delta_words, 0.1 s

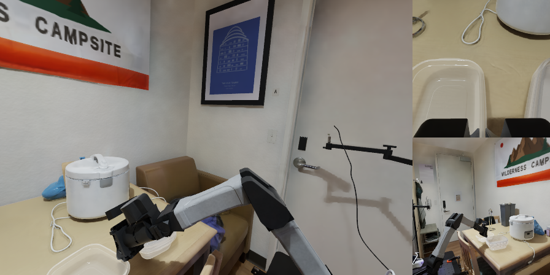R -234 458 460, -74 58 35, 42 -1 91, 7. Camera 520, 1 14 99, 100 -7 0

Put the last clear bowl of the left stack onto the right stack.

R up 75 tipaway 0 close 7
